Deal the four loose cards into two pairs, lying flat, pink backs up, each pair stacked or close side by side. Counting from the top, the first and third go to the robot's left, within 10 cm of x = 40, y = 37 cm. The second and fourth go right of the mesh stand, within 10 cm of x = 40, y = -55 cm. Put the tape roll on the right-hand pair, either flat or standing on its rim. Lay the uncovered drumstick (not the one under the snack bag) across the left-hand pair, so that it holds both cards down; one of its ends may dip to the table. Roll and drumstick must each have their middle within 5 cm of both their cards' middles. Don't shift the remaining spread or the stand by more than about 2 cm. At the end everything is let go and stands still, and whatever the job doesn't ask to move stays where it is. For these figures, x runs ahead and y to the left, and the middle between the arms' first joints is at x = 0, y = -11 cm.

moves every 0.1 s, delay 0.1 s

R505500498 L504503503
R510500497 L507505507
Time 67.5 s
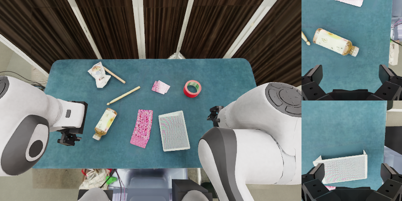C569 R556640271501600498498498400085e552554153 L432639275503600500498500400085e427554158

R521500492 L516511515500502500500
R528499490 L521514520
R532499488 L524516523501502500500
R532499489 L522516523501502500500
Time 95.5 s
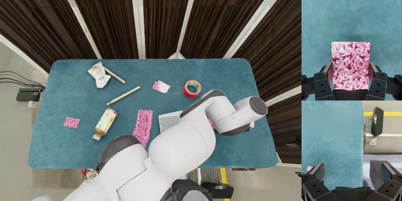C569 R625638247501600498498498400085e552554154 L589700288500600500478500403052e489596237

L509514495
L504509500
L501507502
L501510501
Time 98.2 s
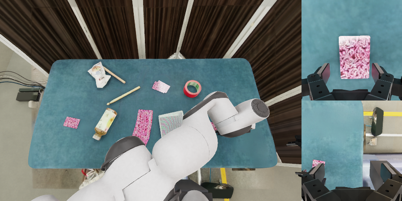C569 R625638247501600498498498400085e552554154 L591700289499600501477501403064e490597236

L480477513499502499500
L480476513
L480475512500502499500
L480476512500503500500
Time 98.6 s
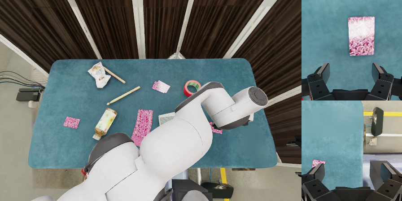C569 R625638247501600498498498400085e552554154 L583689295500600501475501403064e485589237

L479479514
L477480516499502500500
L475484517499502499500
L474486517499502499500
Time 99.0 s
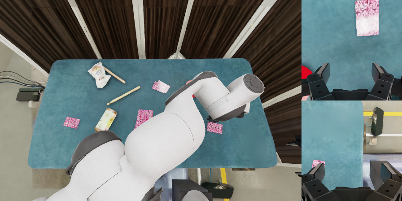C569 R625638247501600498498498400085e552554154 L574680303499600501472501404064e479582238

L475491517500503499500
L475493519
L474497519500502499500
L473498520
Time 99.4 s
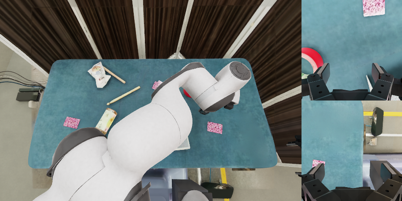C569 R625638247501600498498498400085e552554154 L563676311500600501469501405064e473578239

L473499519500502499500
L473500519500503500500
L473500519
L473500520500502499500
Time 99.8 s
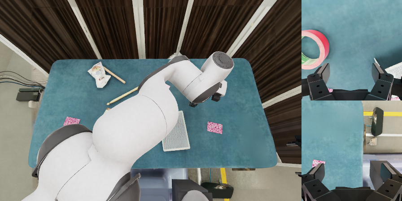C569 R625638247501600498498498400085e552554154 L551676320500600502467501406064e468576242

L473500520
L473499520500502499500
L474501519500503500500
L475502519
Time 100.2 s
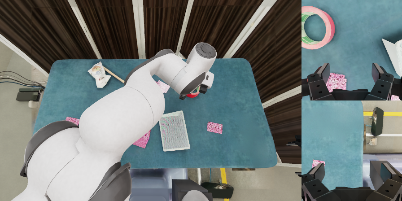C569 R625638247501600498498498400085e552554154 L540676329500600502464502407064e463575244

L475507520500502499500
L475511520
L476516519500502499500
L478518517500503499500
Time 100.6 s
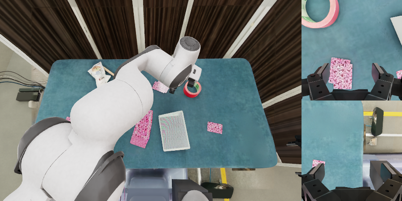C569 R625638247501600498498498400085e552554154 L529679338500600502462502408064e460576247

L481521516
L482524515500502499500
L484526514
L486523513500502500500
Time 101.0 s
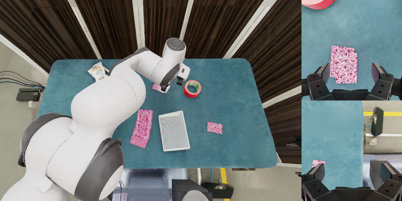C569 R625638247501600498498498400085e552554154 L520688345501600502459502409064e458580252

L491515509
L494511507
L495510505
L493512505500501499500
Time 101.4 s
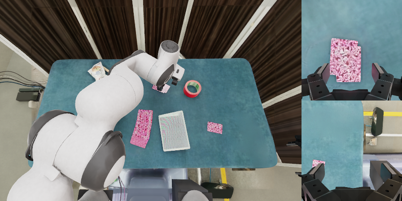C569 R625638247501600498498498400085e552554154 L516695348500600502458502409064e458584255

L494511505
L496508504
L499505502
L500505501500501500500
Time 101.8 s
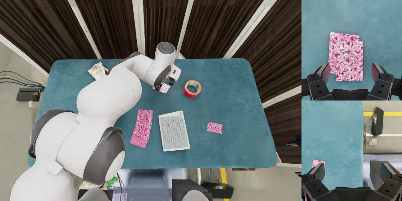C569 R625638247501600498498498400085e552554154 L514699350501600502457502410064e457586257

L499506501
L499507502501501500500
L499507502
L499504501
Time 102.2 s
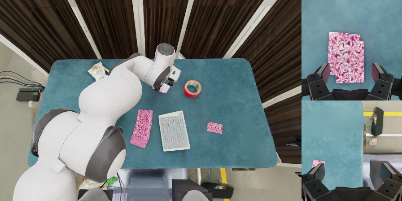C569 R625638247501600498498498400085e552554154 L513702351500600502456502410064e457587257

hold
hold
hold
hold
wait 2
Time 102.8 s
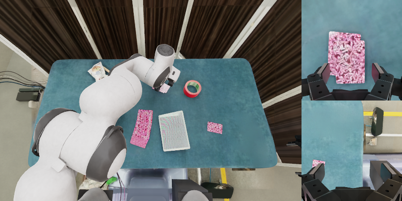C569 R625638247501600498498498400085e552554154 L513702351500600503456502410064e457587258

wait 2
L500504501
L499508502500499499500
L499515503500497499500
L499519504500496500500
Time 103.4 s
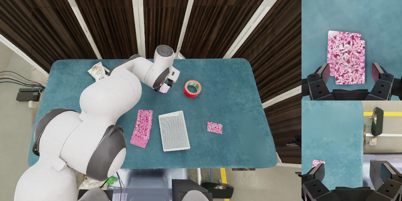C569 R625638247501600498498498400085e552554154 L513704351501600503457503410064e457588258

L501516503
L502510502
L501505501
L500504501
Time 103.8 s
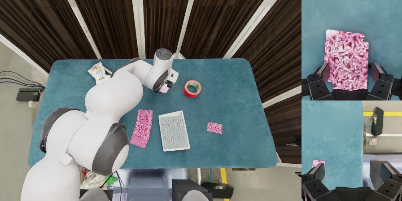C569 R625638247501600498498498400085e552554154 L513710351501600502459503409064e458592260

L500504501
L501502501
L501500502500500500478
L501500501500500500478
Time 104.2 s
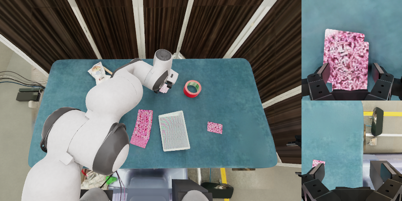C569 R625638247501600498498498400085e552554154 L513711352501600503460503409063e458592260

L500501500500500500481
L500501500500500500490
L500496500500500500484
L500490500500500500484
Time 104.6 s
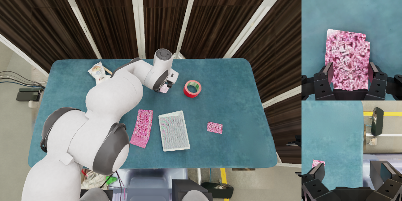C569 R625638247501600498498498400085e552554154 L513710352501600503459503409052e458592260

L500484500500500500478
L499481499499500500478
L500489498499500500478
L500497498
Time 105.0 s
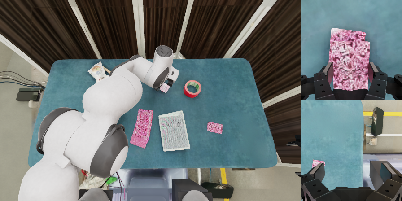C569 R625638247501600498498498400085e552554154 L513705352501600503460503409052e458590259

hold
hold
L501497500
L501497500
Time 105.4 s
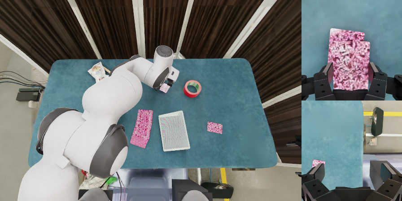C569 R625638247501600498498498400085e552554154 L513705352501600502460502409052e458590259

L500498500
hold
hold
hold
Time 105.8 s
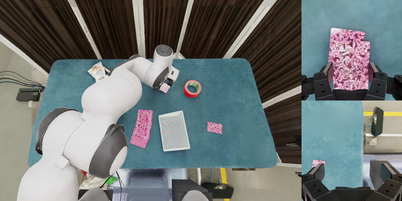C569 R625638247501600498498498400085e552554154 L513705352501600502460502409052e458589259

hold
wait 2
L495498497
L490496495
L480491491
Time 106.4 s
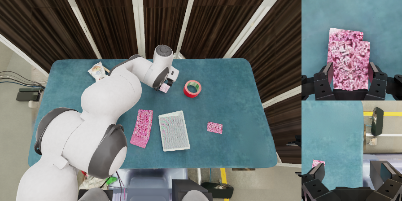C569 R625638247501600498498498400085e552554154 L512704351501600502460502409052e457588258

L474488489500499500490
L470486487
L471487487500498500490
L472488487
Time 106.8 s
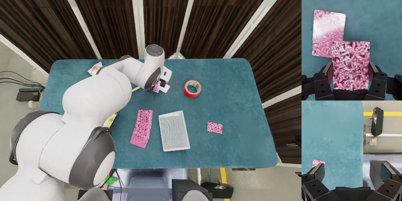C569 R625638247501600498498498400085e552554154 L501699347500600501461501408052e452579254

L472488486
L472487487501499499490
L471487487
L471488487500499500490
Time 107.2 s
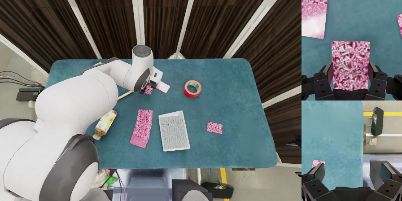C569 R625638247501600498498498400085e552554154 L489694342501600502463502407052e446570248

L472488486
L472487487500499500490
L471487486
L470489487501498499490
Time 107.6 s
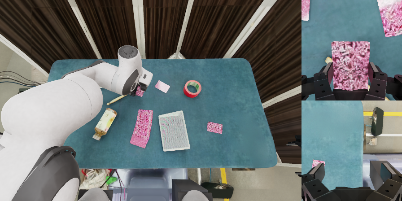C569 R625638247501600498498498400085e552554154 L476688336500600501464501407052e441563241

L471490487
L471492487500499500490
L470492487
L470494486500499500490
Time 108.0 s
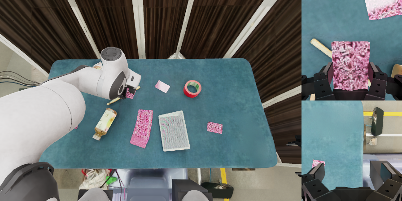C569 R625638247501600498498498400085e552554154 L464684331500600501467501406052e436558234

L470495486
L470497486501499500490
L470498487500498500490
L469499487
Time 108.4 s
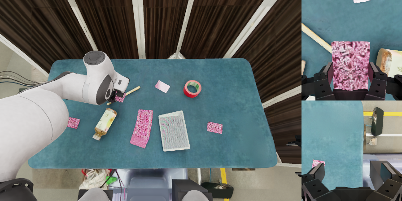C569 R625638247501600498498498400085e552554154 L451682325500600501468501405052e433554228

L469499487
L469500487501499500490
L470500486
L469500487500499500490
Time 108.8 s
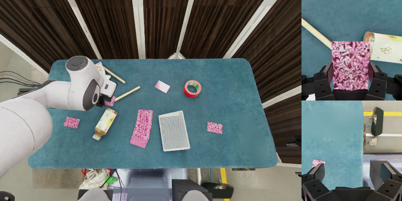C569 R625638247501600498498498400085e552554154 L437682319500600501470501405052e430552222

L469500487
L469500488500499500490
L470500487501498500490
L470499487
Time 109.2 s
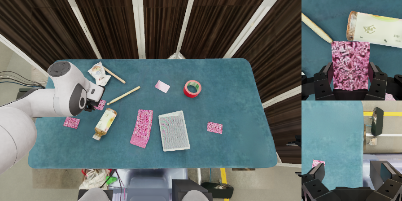C569 R625638247501600498498498400085e552554154 L424682313500600500472500404052e428550218

L469500486
L469502487500499500490
L469504488
L470508488500499500490
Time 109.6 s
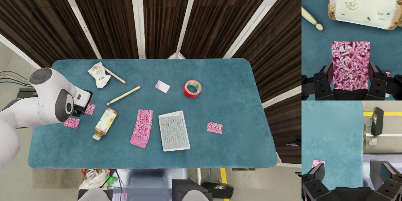C569 R625638247501600498498498400085e552554154 L411683307500600500474500403052e425549215

L471510488
L472514488500499500490
L472516490500498500490
L473520491
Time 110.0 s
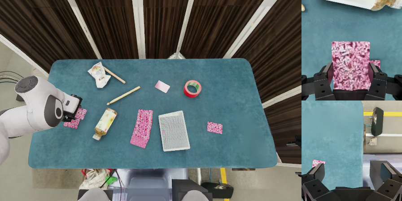C569 R625638247501600498498498400085e552554154 L399687301500600500476500403052e423549215

L474521491
L476522491501499500490
L477521492
L486513496
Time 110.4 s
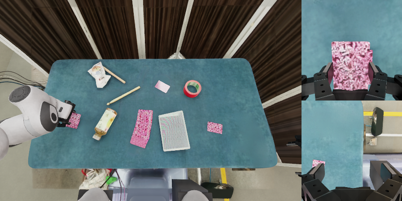C569 R625638247501600498498498400085e552554154 L388696297500600500478500403052e419552221

L489513498
L490513498500499500490
L487516496
L490511498
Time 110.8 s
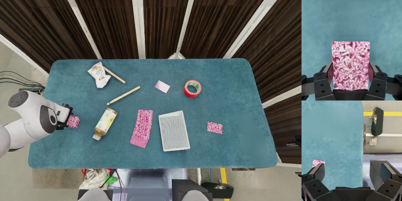C569 R625638247501600498498498400085e552554154 L383701294500600499479500402052e417554225

L496508502
L498508502
L498511502
L499509502
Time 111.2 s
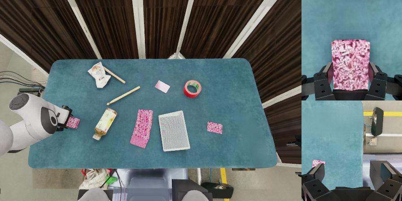C569 R625638247501600498498498400085e552554154 L381705294500600499479499402052e416555228

L499506503
L499506502
L499508502
L499506502
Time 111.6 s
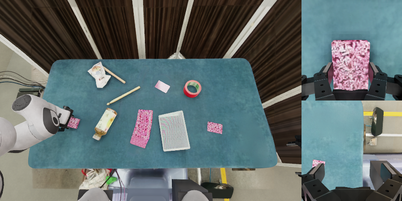C569 R625638247501600498498498400085e552554154 L381708294500600499479499402052e415557230

L499503503501500500514
L499499502501500500512
L499500501500500500512
L500500501500500500506
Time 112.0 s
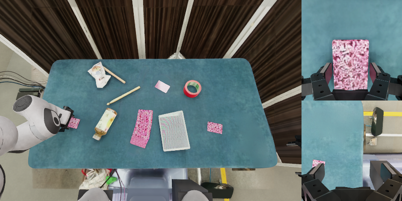C569 R625638247501600498498498400085e552554154 L381709294500600500479500402061e414557231

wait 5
L500494500
L500489500
L505477501500501500500
L510469502500502500500
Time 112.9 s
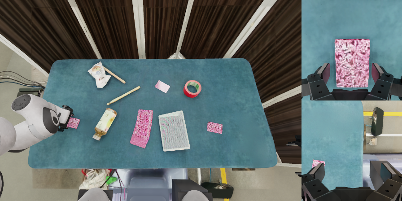C569 R625638247501600498498498400085e552554154 L381706295500600500479500402064e415556229

L519469505500502500500
L522474507499502500500
L524480509
L525479510500502500500
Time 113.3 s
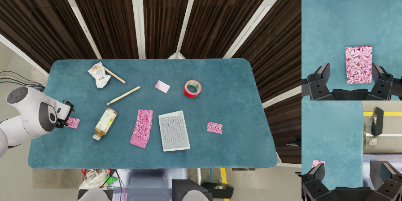C569 R625638247501600498498498400085e552554154 L389694298500600500476500403064e419551220

L527479510
L528481509500502500500
L529486510
L529487512499502500500
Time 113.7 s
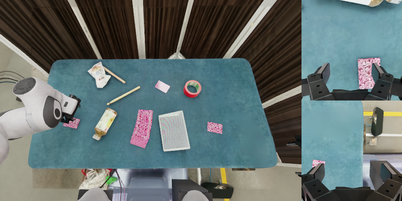C569 R625638247501600498498498400085e552554154 L400686302500600500473500404064e423549215

L530489512
L530491512500502500500
L531495512
L531498512500502500500
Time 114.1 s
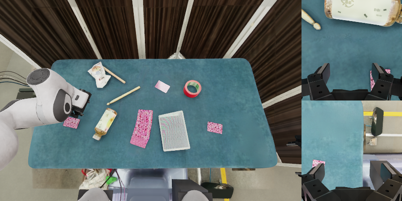C569 R625638247501600498498498400085e552554154 L413682308500600500470500405064e426549215

L531499514
L531500514499501500500
L531501513499502501500
L531500513
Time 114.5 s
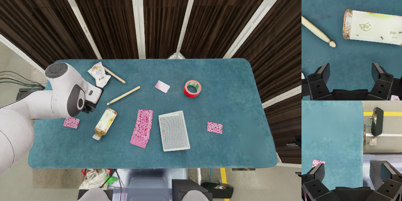C569 R625638247501600498498498400085e552554154 L426682313500600500468500405064e428550218

L532500514500502500500
L531500514
L531500513500501500500
L532501513500502500500
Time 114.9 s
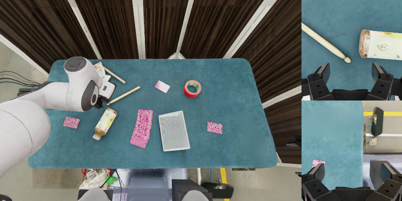C569 R625638247501600498498498400085e552554154 L439682319500600500465500406064e431552223

L532500514
L531500514499502500500
L530500514
L531500514500502500500
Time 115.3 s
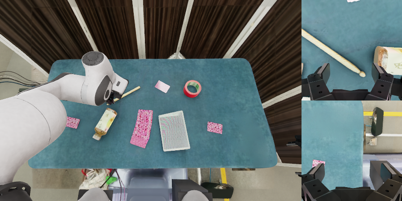C569 R625638247501600498498498400085e552554154 L453682324500600500463500407064e433554228

L531500514
L531500513500501500500
L531501513499502501500
L531502514
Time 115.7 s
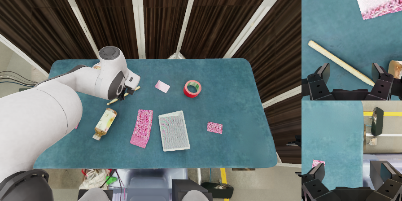C569 R625638247501600498498498400085e552554154 L466682330500600500460500408064e437557233

L531504514500502500500
L531504515
L530506513500502500500
L531507514
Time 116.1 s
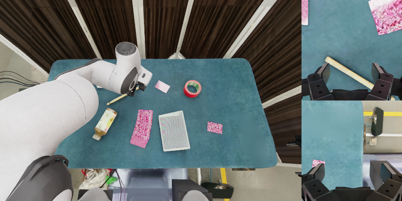C569 R625638247501600498498498400085e552554154 L479684336501600500458500409064e441562240

L530510514499502501500
L529512514
L529513513500502500500
L529513513
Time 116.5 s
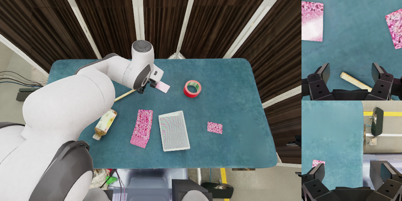C569 R625638247501600498498498400085e552554154 L492688341500600500455500411064e446569247

L529513513500502500500
L529513514
L529513513500502501500
L526511512
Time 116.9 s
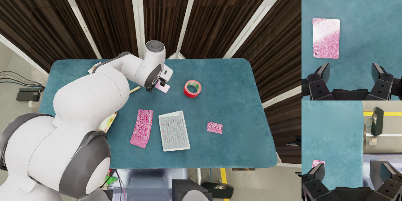C569 R625638247501600498498498400085e552554154 L504694346501600500453500412064e452578253

L517508508
L512507507
L509507506500501500500
L511507505
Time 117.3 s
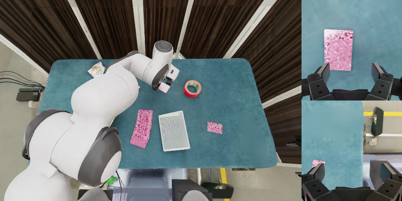C569 R625638247501600498498498400085e552554154 L511698349500600500452500412064e456584256

L510507504
L507504504
L505503503
L503504502500501501500
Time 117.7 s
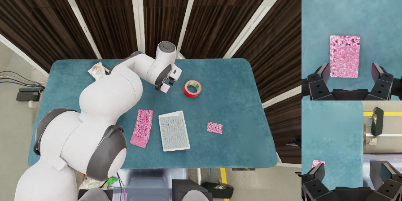C569 R625638247501600498498498400085e552554154 L515700351501600500452500413064e458588258

L503505501
L504506501
L503506502
L502503502
